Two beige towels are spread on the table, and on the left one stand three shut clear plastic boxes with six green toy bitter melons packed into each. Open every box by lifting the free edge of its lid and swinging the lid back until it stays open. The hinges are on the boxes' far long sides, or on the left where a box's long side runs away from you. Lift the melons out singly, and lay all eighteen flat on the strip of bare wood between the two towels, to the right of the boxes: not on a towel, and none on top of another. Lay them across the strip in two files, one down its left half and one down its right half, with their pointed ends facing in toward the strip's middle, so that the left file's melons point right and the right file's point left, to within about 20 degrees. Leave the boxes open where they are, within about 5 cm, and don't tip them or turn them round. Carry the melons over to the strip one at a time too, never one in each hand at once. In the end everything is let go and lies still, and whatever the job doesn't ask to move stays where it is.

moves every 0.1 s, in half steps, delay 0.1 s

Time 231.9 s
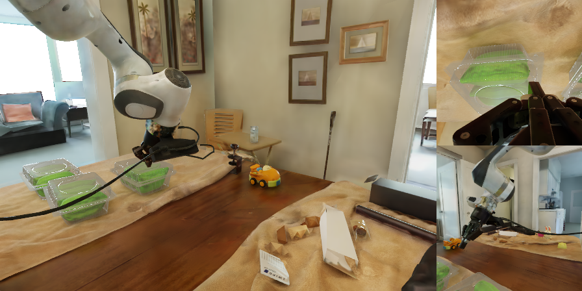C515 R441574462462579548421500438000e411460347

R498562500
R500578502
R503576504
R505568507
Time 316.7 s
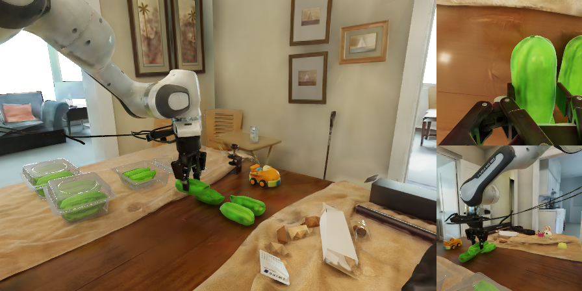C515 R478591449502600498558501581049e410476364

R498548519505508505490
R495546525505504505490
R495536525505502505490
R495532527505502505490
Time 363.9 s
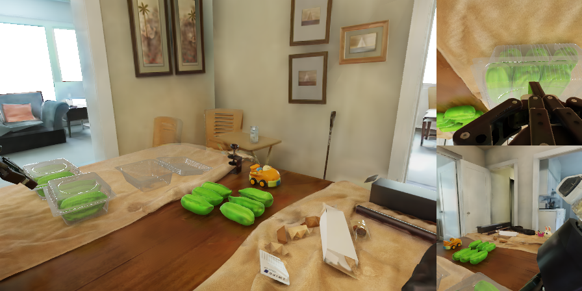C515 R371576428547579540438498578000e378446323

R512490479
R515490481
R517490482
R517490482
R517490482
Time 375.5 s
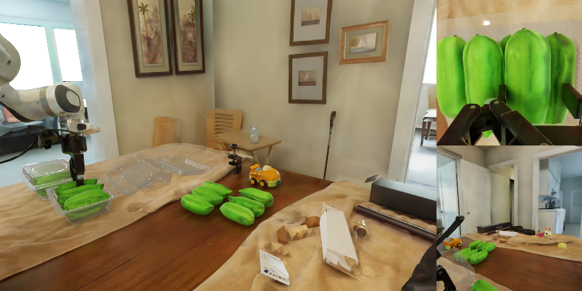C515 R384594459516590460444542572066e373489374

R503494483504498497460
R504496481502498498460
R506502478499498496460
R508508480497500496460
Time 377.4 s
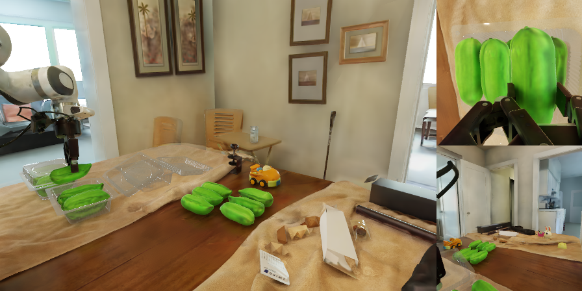C515 R381579461517591462444540572048e373484372

R495494507
R495498505
R493498507
R494498509
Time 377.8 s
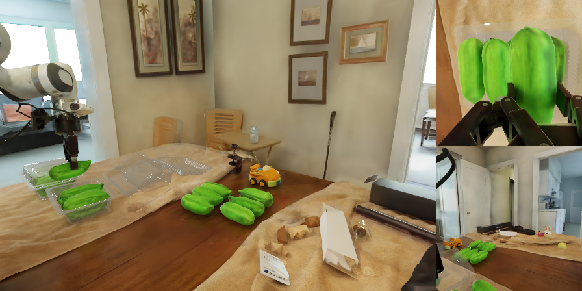C515 R381578462517591462444541572048e373484372

R494500509
R495502507
R499502504
hold
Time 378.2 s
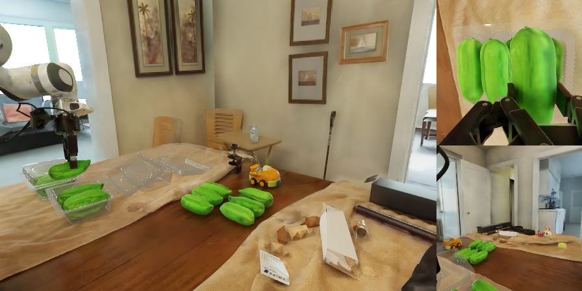C515 R380578463517591461444541572048e373486373

hold
hold
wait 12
R521498492504508499490
R542498486509516496490
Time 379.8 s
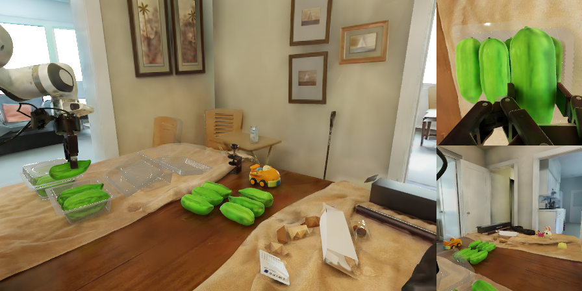C515 R380578463517591461445541572048e373486373

R569498478515526495490
R586496473519532494490
R595494465522536496490
R594492461522538498490
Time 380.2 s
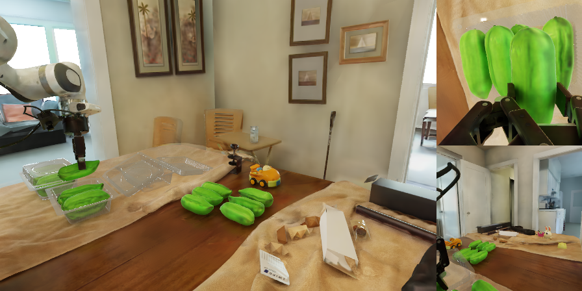C515 R390578462516592465455539580048e376481370

R591492457522540498490
R588494458522540500490
R584496461522542500490
R582496463523542502490
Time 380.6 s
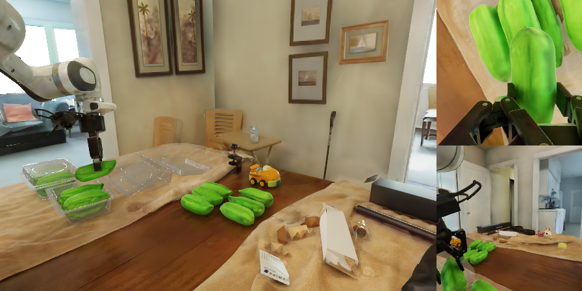C515 R405577457513595471472532591048e380472365

R581496466523542504490
R579496468524544506490
R580496470524544506490
R582496471524544506490
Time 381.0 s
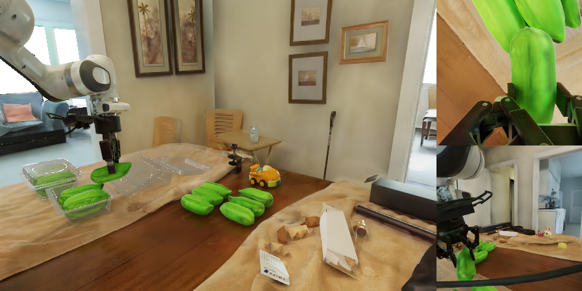C515 R419577452509597477491524597048e384466360

R582496473524544506490
R582498473524544507490
R583498475522544508490
R585500477522544508490
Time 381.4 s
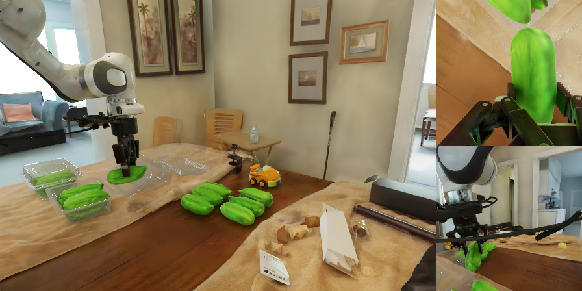C515 R433578447505599483510516598048e389463356

R587502479522546508490
R588502480522546508490
R588504482522546508490
R588506482522544506490
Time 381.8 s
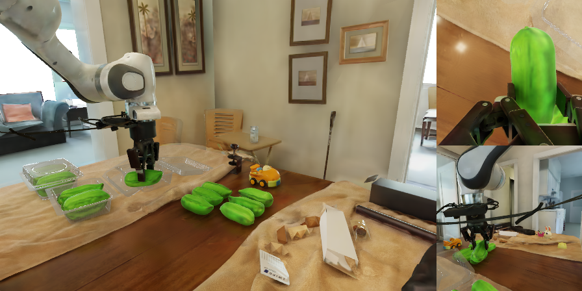C515 R446579442499600490530509595048e394461354

R589512484520544506490
R587520485520544508490
R580538490518540507490
R573558496515536505490
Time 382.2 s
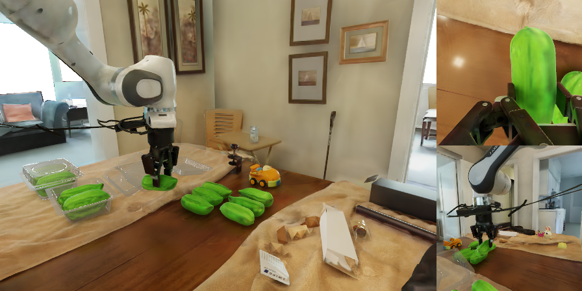C515 R458582438494600498549505587048e399461353

R566572503513532504490
R545580513511522502490
R532576518508514500490
R521564522508508500490
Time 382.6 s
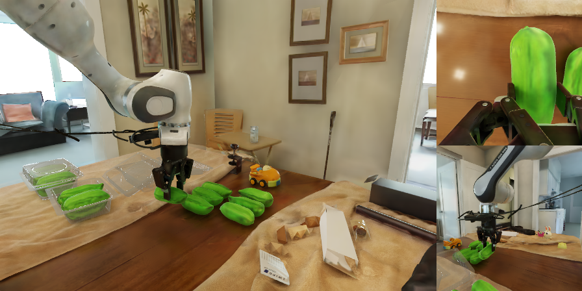C515 R466591435491600502560503580048e403465356

R519540525508506498490
R520530527508504498490
R522524526510502498490
R522524526510502498490
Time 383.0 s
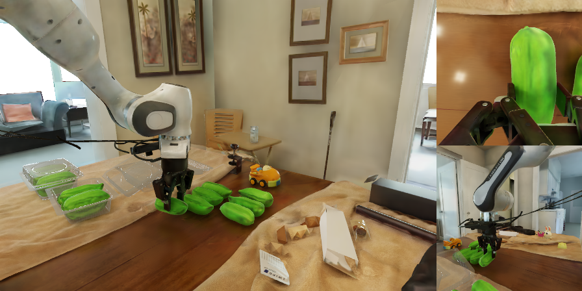C515 R465599435491600502562504578048e404468359

R523522524508502498490
R523520522508500498490
R523520522508500498490
R523520524508500498490
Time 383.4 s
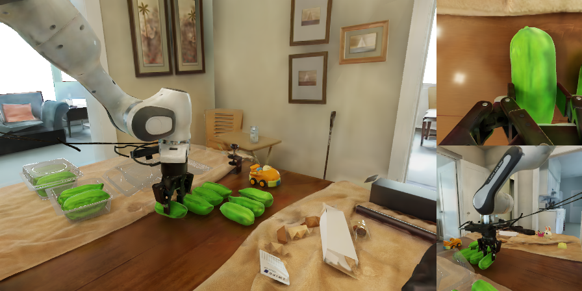C515 R465601435491600503563504578048e404469360

R525522524508500498490
R525518524508500498490
R525512524508500498490
R525508524508500498490
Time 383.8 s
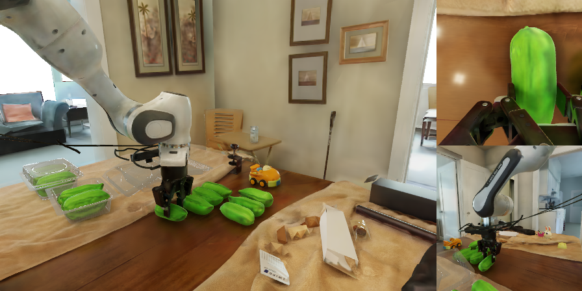C515 R464604435491600503563504578048e405470361

R525508522508500498514
R525508522508500498509
R525508522508500498509
R522506518506500499500
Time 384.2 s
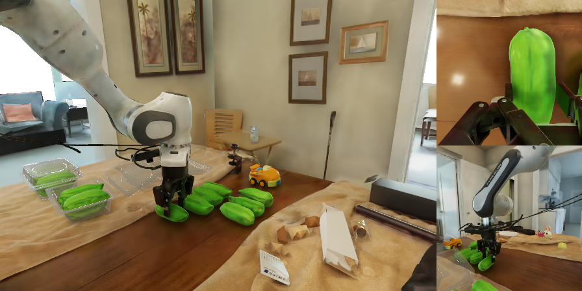C515 R465604436491600504563502578055e405471361

R514504511
R507502507
R501498504
R498496500
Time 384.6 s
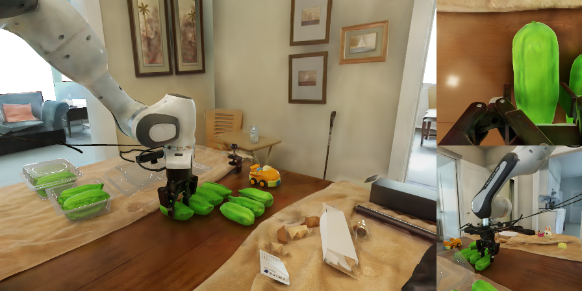C515 R468605438492599506563501578057e406473363

R498496498
R498498498
R497498496
R497498496
R497498496
R497498496
R497498496
R497498496
R497498496
R497498496
R497498496
R497498496
R497498496
R497498496
R497498496
R498496498
R498496498
R498496498
hold
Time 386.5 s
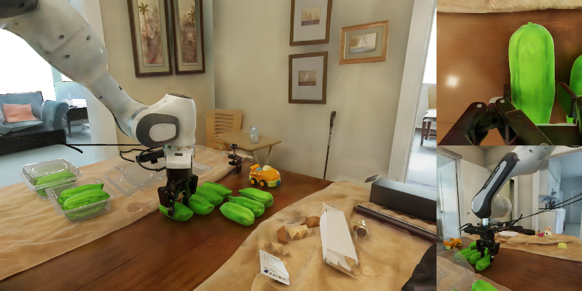C515 R468605438492599506563501578057e406473363

hold
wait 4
R504480499
R505456497
R497416496498496498500
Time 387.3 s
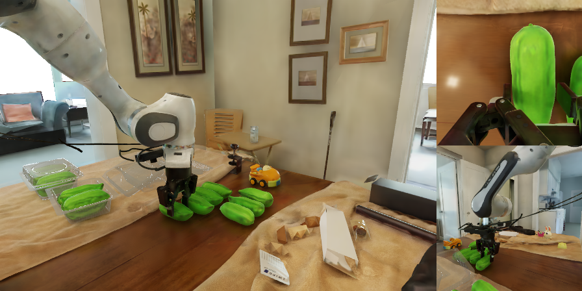C515 R467604439491599507563500578057e406471362

R490382492495490497500
R466386494491482494500
R447402498486476491500
R427438502484470489507
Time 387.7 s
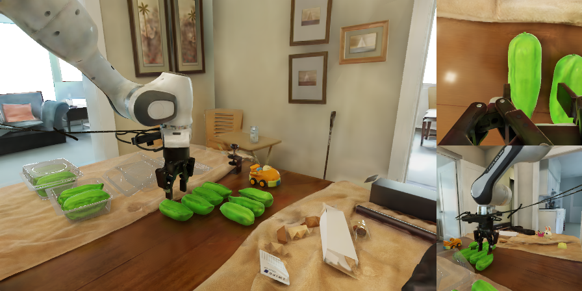C515 R465589440492600506556499583057e403466357

R420464506479466488507
R418482508479464486508
R422488509477462486500
R425486511477462486500
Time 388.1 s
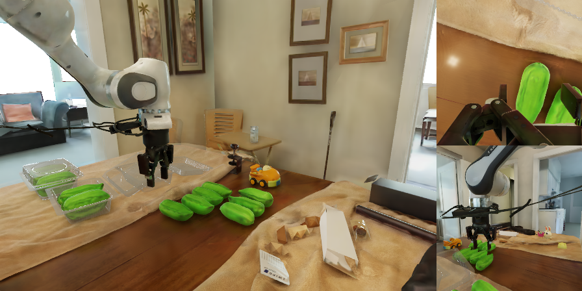C515 R451582443496600497539504592066e397462354

R427482514477462488500
R429478522477462488500
R430478526478460490500
R432478528478458490500
